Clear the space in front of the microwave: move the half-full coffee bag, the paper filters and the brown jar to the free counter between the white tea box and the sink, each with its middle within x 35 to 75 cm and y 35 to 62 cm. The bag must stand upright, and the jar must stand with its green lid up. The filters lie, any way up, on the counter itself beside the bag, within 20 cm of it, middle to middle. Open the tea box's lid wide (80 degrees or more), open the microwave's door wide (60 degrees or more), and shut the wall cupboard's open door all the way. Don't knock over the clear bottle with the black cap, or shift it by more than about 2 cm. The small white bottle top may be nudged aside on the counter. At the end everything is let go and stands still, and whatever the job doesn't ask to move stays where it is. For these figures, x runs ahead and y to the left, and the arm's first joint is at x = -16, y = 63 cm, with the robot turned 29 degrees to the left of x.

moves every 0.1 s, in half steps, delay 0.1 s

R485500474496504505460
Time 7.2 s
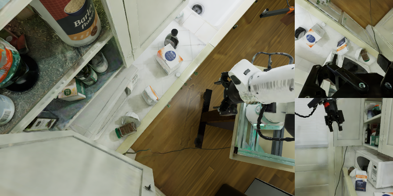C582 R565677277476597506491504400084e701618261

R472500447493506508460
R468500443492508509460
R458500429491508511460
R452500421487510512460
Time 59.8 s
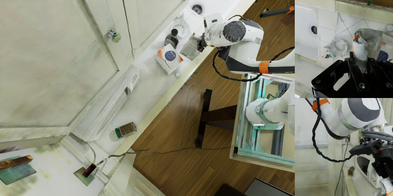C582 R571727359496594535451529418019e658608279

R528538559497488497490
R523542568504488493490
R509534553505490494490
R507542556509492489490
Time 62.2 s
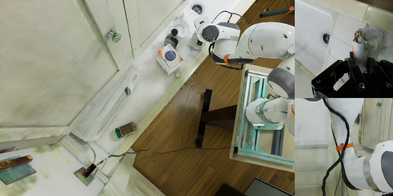C582 R584765386517588545469548418019e614626291

R494508492499498507539
R499508489499498504530
R502508489497500503522
R505506488497500500513
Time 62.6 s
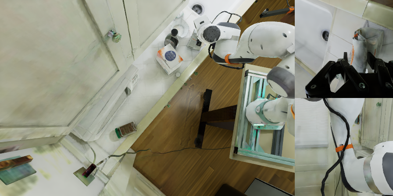C582 R583766386514588546468548418049e614626292

R505504491497500500505
R502500494
hold
hold
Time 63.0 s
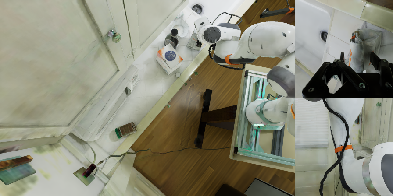C582 R583767385513588545468547418058e615626292

R501496498
R501496498
R501496498
R501496498
R500496497
R500496497
R498480490
R496464483
R494440471
R493422459
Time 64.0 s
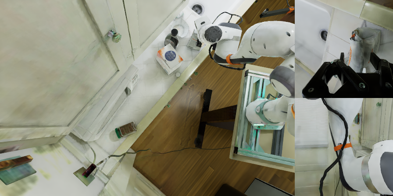C582 R582764384512589545467546418058e617624291

R495410451
R496402446
R504430459
R509458471
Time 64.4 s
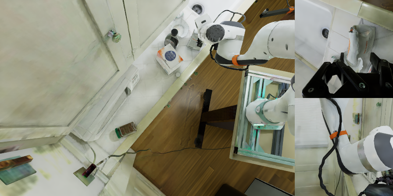C582 R579752379511589545468546417058e626618287

R513482485
R515496495502502494500
R513500498504502493500
R508500499504502493500
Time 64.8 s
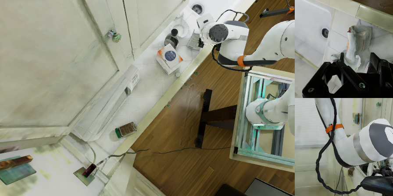C582 R580749376511589544468545417058e632615285

R506500500502504494500
hold
R499500504
R499498507
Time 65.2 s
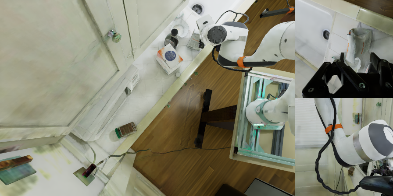C582 R581749375513588545469547417058e632615285

R499498507
R496498507
R495500506
R496500505
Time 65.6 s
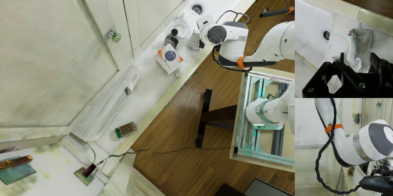C582 R581749376514588545468547418058e632615285

R497502503
R499502502
R499504502
R499504502
R499504502
hold
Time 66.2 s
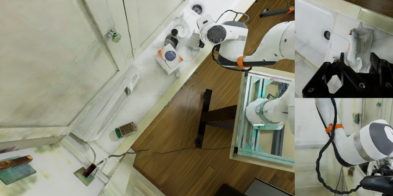C582 R581748376514588545468547418058e631615285

hold
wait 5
R492480488499498502500
R486460477
R470448455495494503500
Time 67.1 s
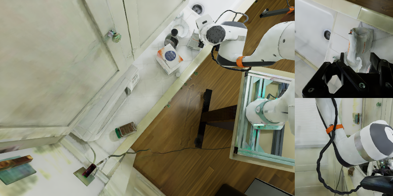C582 R580748376514588545469548418058e631615284

R460442436492492503500
R469452438492492503500
R465466430489490504500
R464478423486490504500
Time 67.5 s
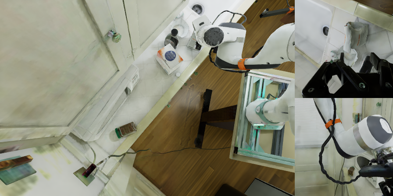C582 R573742371512588546471547417058e636613282

R457486412483488501500
R471492427486490501500
R469496426486488501500
R465496424486486501500
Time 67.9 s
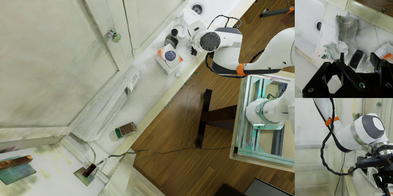C582 R566740361509590543474543414058e637612281

R459498416483486501500
R470496431486488501500
R467496431487488499526
R463496430489488501526
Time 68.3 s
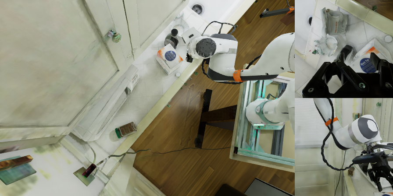C582 R559741352506592539478539411060e637612279

R454496422489486501523
R466496439490488499514
R463498439490488499506
R459500438490488499500
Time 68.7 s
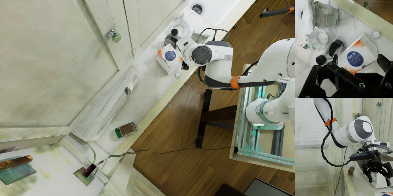C582 R552742342502593536483535408084e636612277

R450502430490486499500
R459504446491490498500
R458506445493488496500
R454508444493488496500
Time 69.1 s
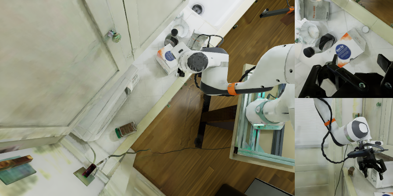C582 R545742332500595532487532406084e634612276

R446510434491486498500
R457508449494490498500
R455510448494488498500
R452510445493488496500
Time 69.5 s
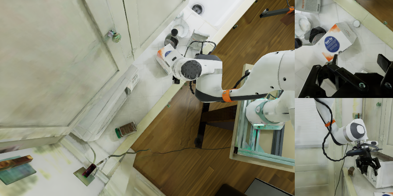C582 R537743323498595530492530405084e631613274

R445510436491486498500
R457508449493490496500
R455510448491488498500
R452510445491488498500
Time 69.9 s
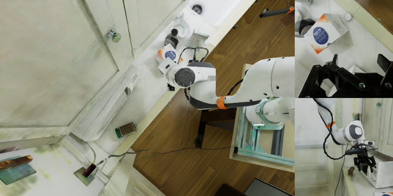C582 R530744314496596527497527404084e627615272

R445510436490486499500
R456508451493488499500
R454510446493488499500
R451510444493488499500
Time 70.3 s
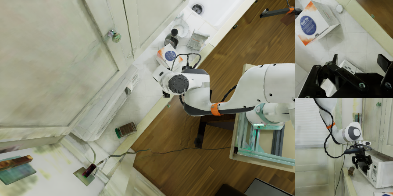C582 R523745305494597524501524403084e623617270

R443510434490486499500
R454508449491488498500
R453510448490488499500
R450510445490488499500
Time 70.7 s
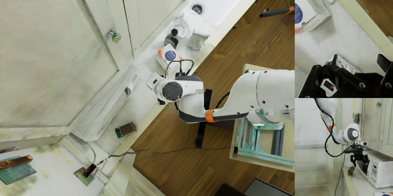C582 R516747296492598520506521402084e619619268

R442512436489486501500
R453510451492488501500
R451512449492488501500
R448512447492486501500
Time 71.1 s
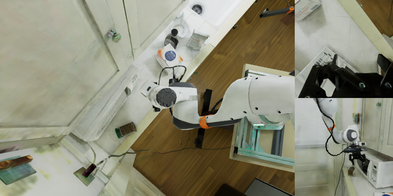C582 R509748287490598516511517402084e615622266

R440512437489486501500
R451510452492488501500
R450512451490488502500
R447514448490486502500
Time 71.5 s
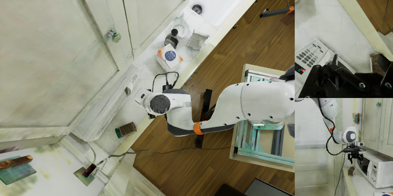C582 R502750278488599512516513402084e610625265

R439514439487486502500
R450510454490488502500
R447514454490488502500
R444516451490486502500
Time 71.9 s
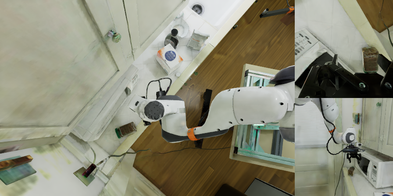C582 R495752268486599507521510403084e606629263

R437518442489486504500
R449514455490488502500
R447518454490488502500
R444524451489488504500
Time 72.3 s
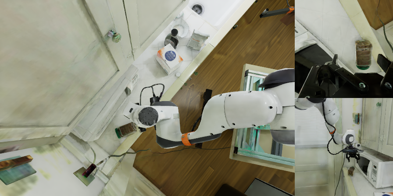C582 R488755260484599503526507404084e601633262

R437528445489486504500
R447522457490488502500
R446532461492490503500
R448536465492490503500
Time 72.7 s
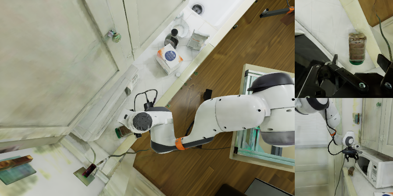C582 R481758251482598498530504405084e596639261

R450538467492490503500
R456534472492490503500
R462532480495492503500
R467530490495494503500
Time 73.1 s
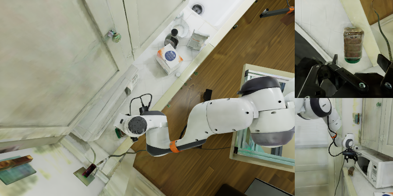C582 R476764246482598496533502406084e592645260

R471526493495494503500
R474522496495496503500
R477518496496496505500
R479514497496496505500
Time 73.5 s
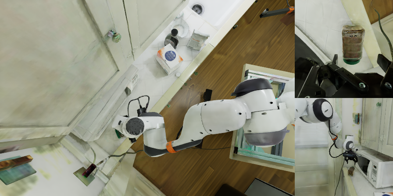C582 R474769244482598495534501406084e589650260

R479514497496496505500
R479514497496496505500
R479510497496496505500
R483506498496496505500
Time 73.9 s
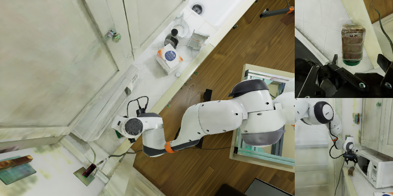C582 R473771244483598495534501406084e588652260

R484502500496496505500
R486498501496496505500
R486496501496496505500
R487496502496496505500
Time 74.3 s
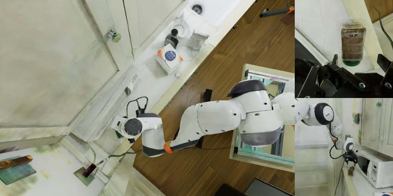C582 R473772243482598494534501406084e588653260

R490496502496496505500
R493500502
R496500502
R498502499
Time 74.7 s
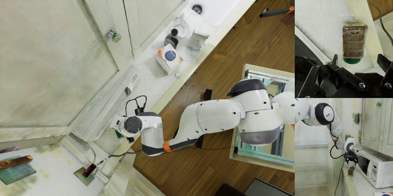C582 R471772244481598492536500407084e588654261

hold
hold
hold
hold
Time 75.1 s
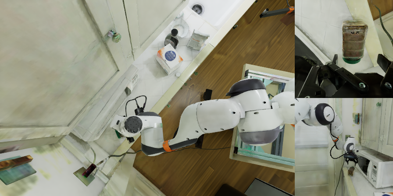C582 R471772243481598492536499407084e587654261

hold
R496522499
R491544498
R486564495
R481574494
R478574494
R477568493
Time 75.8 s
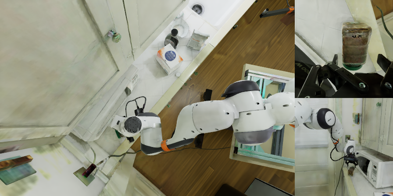C582 R471779243481598492536499407084e585658261

R477558493
R478552492
R481534494
R486518495
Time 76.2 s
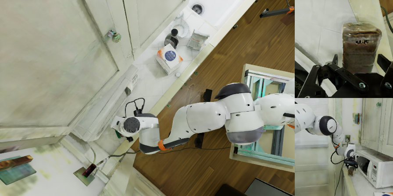C582 R469789243481598491535499406084e582667260

R490506496
R493498496
R495496496504500501460
R497498497503500500460
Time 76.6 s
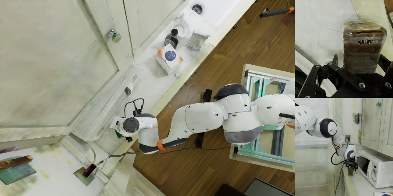C582 R467791242481598491535499406082e582670260

R500500497504500498460
R500502500504500498460
R503504503504500498460
R505504504504500498460
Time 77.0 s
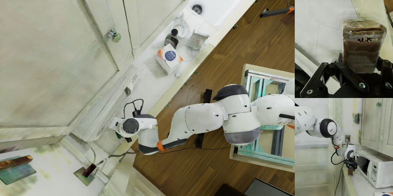C582 R467790242480598491536499407065e582670260

R505504504503500497460
R505504504
R505504504
R505504504
